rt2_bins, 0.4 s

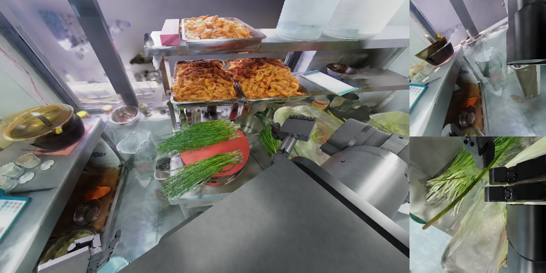R 218 -711 179, -16 -21 -96, 40 88 -26, 14, tips -110 -57 138, -103 -72 135, -79 -87 134, -52 -80 41, -35 -101 41. L 336 389 59, 90 24 -36, 25 -97 -3, 168, tips -105 4 160, -204 186 113, -181 211 113, -46 83 41, -28 103 40. Base. Head -32 48. Camera 27 -31 776, 57 -36 -74, -53 -85 0

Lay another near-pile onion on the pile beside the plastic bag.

0 120 107 76 126 127 100 238 128 128 128 128 128 128 128 128 128 128 128 128 128 128 128 128 128 128 128 128 128 0 128 128 128 128 128 128 128 128 128 128 128 128 128 128 128 128 128 128 128 128
